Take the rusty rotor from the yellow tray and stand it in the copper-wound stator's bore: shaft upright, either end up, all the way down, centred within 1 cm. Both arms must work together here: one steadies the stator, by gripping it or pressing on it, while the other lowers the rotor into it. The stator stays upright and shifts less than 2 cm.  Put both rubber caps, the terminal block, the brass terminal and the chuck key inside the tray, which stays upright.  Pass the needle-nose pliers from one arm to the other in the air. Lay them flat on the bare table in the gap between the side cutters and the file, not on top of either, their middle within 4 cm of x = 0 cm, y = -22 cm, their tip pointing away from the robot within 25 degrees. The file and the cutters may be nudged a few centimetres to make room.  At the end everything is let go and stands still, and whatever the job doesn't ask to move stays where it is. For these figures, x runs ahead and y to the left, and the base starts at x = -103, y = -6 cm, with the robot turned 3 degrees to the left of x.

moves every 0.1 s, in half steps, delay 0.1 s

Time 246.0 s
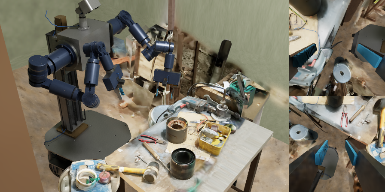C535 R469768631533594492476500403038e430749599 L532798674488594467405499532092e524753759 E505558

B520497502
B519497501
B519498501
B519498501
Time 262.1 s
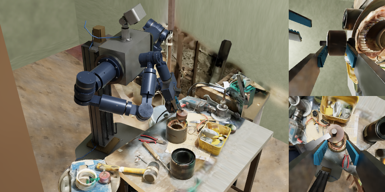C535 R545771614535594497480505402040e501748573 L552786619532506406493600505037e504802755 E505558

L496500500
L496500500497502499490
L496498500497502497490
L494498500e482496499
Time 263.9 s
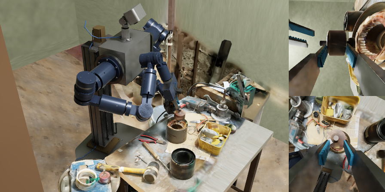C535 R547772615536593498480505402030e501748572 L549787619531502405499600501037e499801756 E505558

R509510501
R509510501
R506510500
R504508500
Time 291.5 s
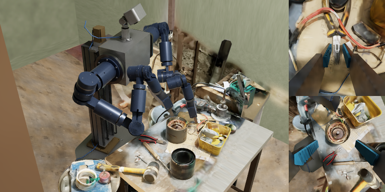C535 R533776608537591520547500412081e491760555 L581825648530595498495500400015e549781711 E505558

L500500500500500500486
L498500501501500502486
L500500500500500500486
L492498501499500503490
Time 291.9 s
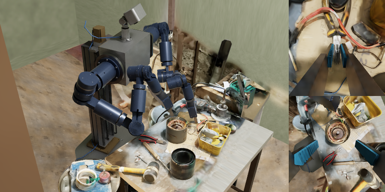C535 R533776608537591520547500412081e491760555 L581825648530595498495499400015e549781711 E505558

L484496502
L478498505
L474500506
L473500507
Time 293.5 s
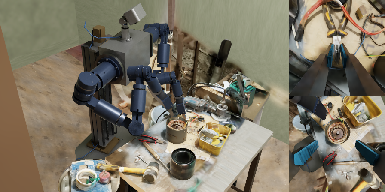C535 R533776608537591520547500412081e491760555 L563824655527596498495499400015e540787714 E505558

L481500512501500502490e473510503
L489490505e476502495
L494482496
L498474494
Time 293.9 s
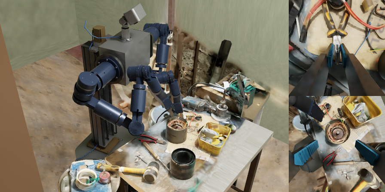C535 R533776608537591520547500412081e491760555 L560824657527596499496500400015e536788714 E505558

L498470496
L499464498499502503490
L499458498500502504490
L499474498
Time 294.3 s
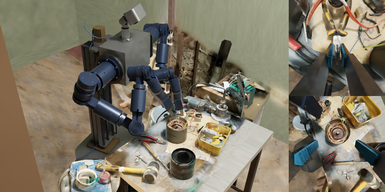C535 R533776608537591520547500412081e491760555 L560817656526597499495500400015e536786711 E505558

L500492500
hold
hold
hold
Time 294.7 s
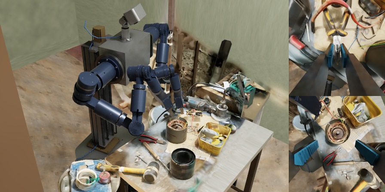C535 R533776608537591520547500412081e491760555 L560814656525597498495499400015e537784709 E505558

hold
L507494501501502502490
L513490501502504504490
L517490499500506504490
L516492502500506504490
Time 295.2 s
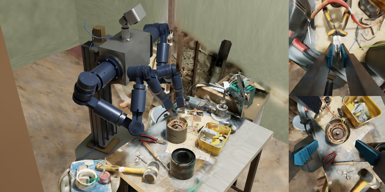C535 R533776608537591520547500412081e491760555 L562813656523597498492500400015e538783708 E505558

L516494502501504502490
L509498501
L506498500499502503490e524496505
L509498501500504504490e530494505
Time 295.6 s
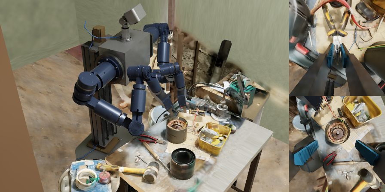C535 R533776608537591520547500412081e491760555 L564812656521598497489500401015e541782708 E505558

L513498501502506504490
L512498502
L509498501501502502490
L506498500
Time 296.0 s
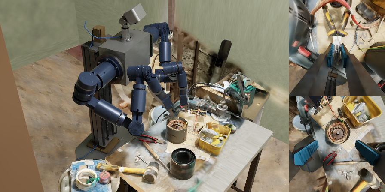C535 R533776608537591520547500412081e491760555 L566811657519598497487500401015e545781709 E505558

L506498500499502503490e525494507
L507500501499504503490e530494509
L507500501
L506498500501502502490
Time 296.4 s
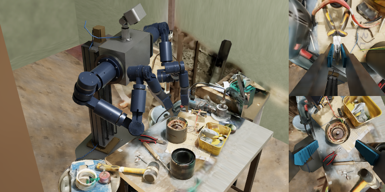C535 R533776608537591520547500412081e491760555 L568811657517599497484500401015e549780710 E505558

L506498500
L504500500
L503500501e525494507
L504500500501502502490e530492509
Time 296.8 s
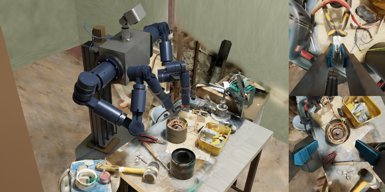C535 R533776608537591520547500412081e491760555 L568811657516599497484500401015e550780710 E505558

L506500500
L504500500501502502490
L504502500
L504502500
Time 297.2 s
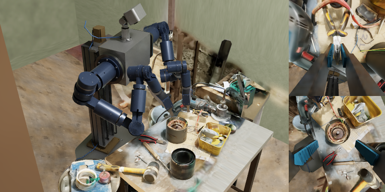C535 R533776608537591520547500412081e491760555 L569811657515599497482500402015e555778711 E505558

L504500500499502503490e524492510
L504500500e528490510
L506500500
hold
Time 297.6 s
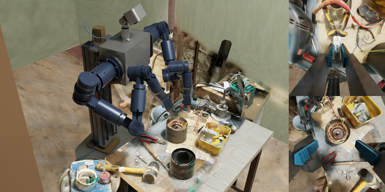C535 R533776608537591520547500412081e491760555 L571812658513599498481500402015e558778713 E505558

hold
hold
hold
L499496498502500516490
L499492498507498532490
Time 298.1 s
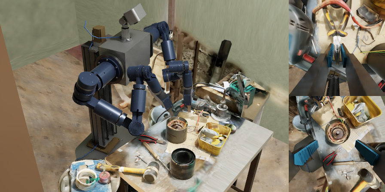C535 R533776608537591520547500412081e491760555 L571812658508600499482500402015e559776712 E505558

L503496497507496532490
L504502494505496528490e545464503
L500506494503496518490e544474512
L498508496502496510490
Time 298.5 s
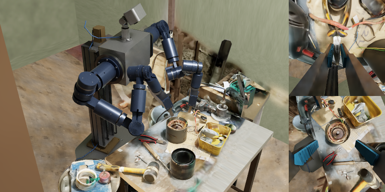C535 R533776608537591520547500412081e491760555 L571811656489599502483500401015e563771710 E505558

L491506499500496504490
L485502500498496501490
L481502501500496500490e518498512
L483502501e526492515
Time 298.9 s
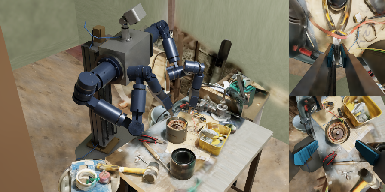C535 R533776608537591520547500412081e491760555 L567812656485599502487500401015e565770712 E505558

L492500501500498500490
L491500499
L489502500
L489502500500498500490e514494507
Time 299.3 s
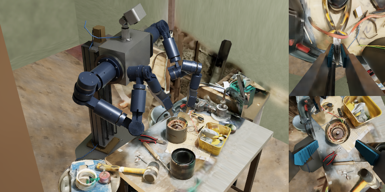C535 R533776608537591520547500412081e491760555 L566813656486599501488500401015e568770713 E505558

L492500501e518492508
L496502502501500497490
L493502499500498496490
L491502499
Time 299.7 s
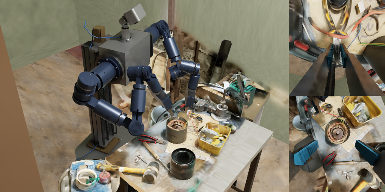C535 R533776608537591520547500412081e491760555 L564813656487599502490500400015e569769714 E505558

L494504500
L494504500499498498490
L496502500
L496502500e508496503
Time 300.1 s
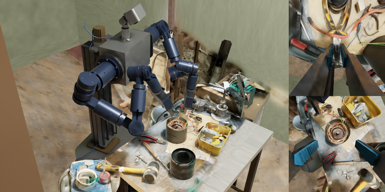C535 R533776608537591520547500412081e491760555 L563813656488599501491500400015e568770714 E505558

L496502502501500497490e508494503
L498500501
L497500499499498498490
L496502500
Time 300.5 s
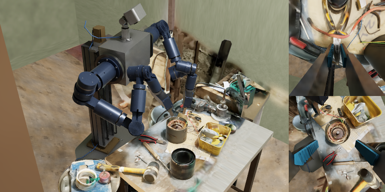C535 R533776608537591520547500412081e491760555 L562814656489599501491500400015e569770714 E505558

L496502500501500497490
L496502500
L496502500499498498490
L496502502
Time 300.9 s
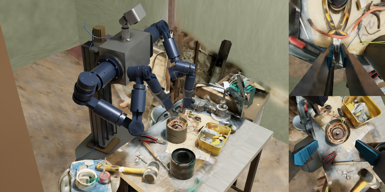C535 R533776608537591520547500412081e491760555 L561814656491600501492500400015e568770714 E505558

L496502502
L496502500499500498490
hold
hold
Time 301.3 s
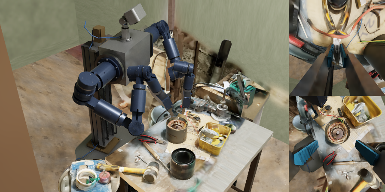C535 R533776608537591520547500412081e491760555 L560814656492600500492500400015e568771715 E505558

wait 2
L509496501500502496490
L516490502500504494490
L519488503500506494490
L519490503501506491490
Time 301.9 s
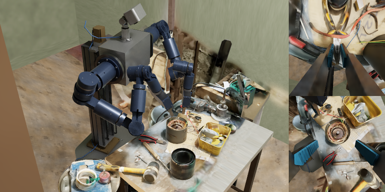C535 R533776608537591520547500412081e491760555 L562813656495600500490500400015e568770715 E505558

L520492502499504492490
L521494504500504494490
L523494503500504494490
L522496502500504494490
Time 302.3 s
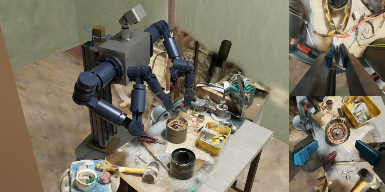C535 R533776608537591520547500412081e491760555 L567811657501600500487500401015e570769715 E505558

L512498502e496504500
L511498500499502498490e493506499
L513500501499502498490
L512500502
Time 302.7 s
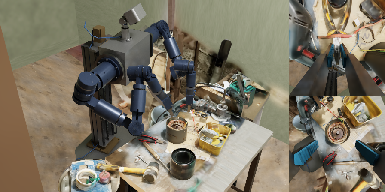C535 R533776608537591520547500412081e491760555 L570811657503600500485501401015e571769716 E505558

L511500500499502498490
L513498499
L512498502499502498490
L511500500
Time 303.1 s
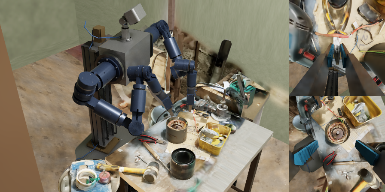C535 R533776608537591520547500412081e491760555 L572811657504600499483500401015e571768716 E505558

L511500500499502498490
L508500499
L508500499500502500490e492504497
L508498499e491504495
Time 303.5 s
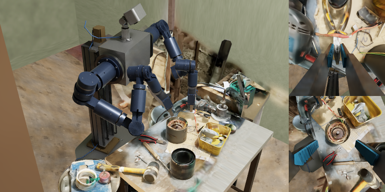C535 R533776608537591520547500412081e491760555 L575811657506600499482500402015e572768717 E505558

L507500501
L504500500500502500490
L504500500
L504500500
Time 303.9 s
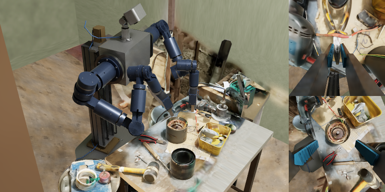C535 R533776608537591520547500412081e491760555 L576811657505600499481500402015e572769717 E505558

L504500500
L504500500
L504500498499502498490
L504500498
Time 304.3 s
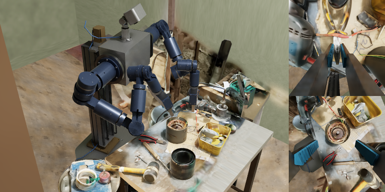C535 R533776608537591520547500412081e491760555 L576811657505600499481500402015e572768717 E505558

L504500500
L504500500
L506500500
L506500500
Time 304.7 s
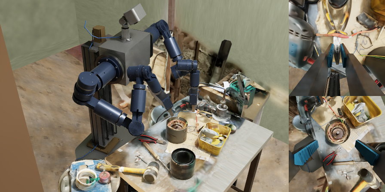C535 R533776608537591520547500412081e491760555 L577810657506600499480500402015e572768717 E505558

L504500500500502500490e493504494
L502500499e491504495
hold
hold
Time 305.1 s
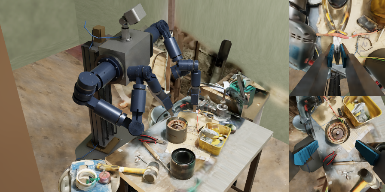C535 R533776608537591520547500412081e491760555 L579811657506600498480500402015e572768717 E505558

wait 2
L508500499501502502490
L514502496502504504490
L517502495502504504490
L516504498502506504490
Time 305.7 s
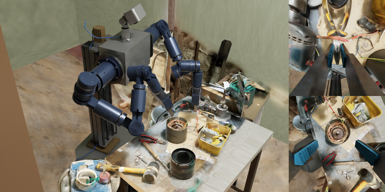C535 R533776608537591520547500412081e491760555 L581811657504600500478501403015e573767717 E505558

L516504498500506504490
L516506498500506506490
L516506498502508506490
L516506496502508506490
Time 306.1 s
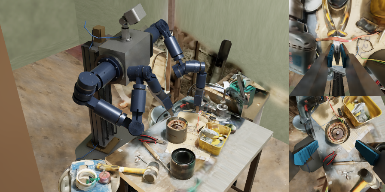C535 R533776608537591520547500412081e491760555 L584812656500600500472500404015e575765717 E505558

L502508495503508512490
L491508495504510514490
L494504496503506507490
L493498499502500506490
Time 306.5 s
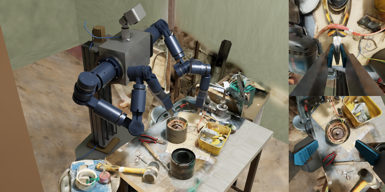C535 R533776608537591520547500412081e491760555 L585814656493600503466501406015e576762716 E505558

L488496498502500506490
L489498500502500504490
L491498499502500504490
L492496501502498504490
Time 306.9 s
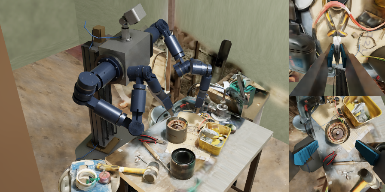C535 R533776608537591520547500412081e491760555 L583814655490599504466500406015e576761714 E505558

L492496501502498504490
L491498499
L494498500501500502490
L494498500502498504490
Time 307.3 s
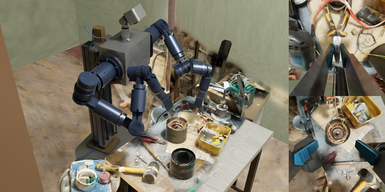C535 R533776608537591520547500412081e491760555 L581813655487599505466500406015e575761714 E505558

L494498500
L496496500
L496498500501500502490
L496498500e509492505
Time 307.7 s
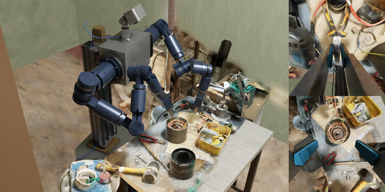C535 R533776608537591520547500412081e491760555 L580813655485599506467501406015e575760713 E505558

Le511492506
L498498501499500503490
L496498500
L496500500
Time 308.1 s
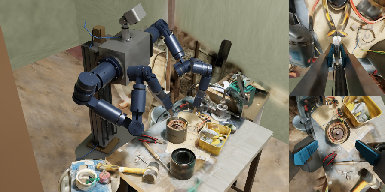C535 R533776608537591520547500412081e491760555 L578812655483598506466500406015e576759713 E505558

L496500500501498502490
L496498500
L496498500
L496498502501500502490
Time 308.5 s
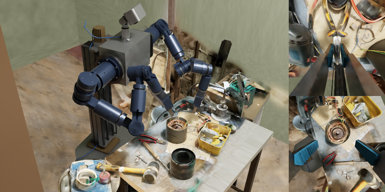C535 R533776608537591520547500412081e491760555 L578812655483598506467500405015e576759713 E505558

L496498502
hold
hold
hold
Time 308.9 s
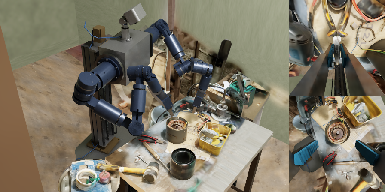C535 R533776608537591520547500412081e491760555 L577812655482598506468500405015e576759713 E505558

hold
L492500501499498498490
L482502503501496497490
L478504505501496497490
L478504505498496496490
L477504503
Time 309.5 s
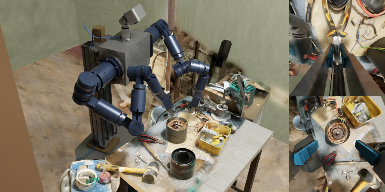C535 R533776608537591520547500412081e491760555 L573812656484599505471500404015e574763714 E505558

L480504504498498496490
L480510504498494490490
L479516502496494484490
L486512502497496488490
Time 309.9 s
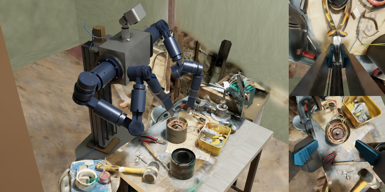C535 R533776608537591520547500412081e491760555 L568813656489599503473500404015e572767715 E505558

L488514503497496488490
L487518501497496482490
L487518501497496482490
L492514501496498484490
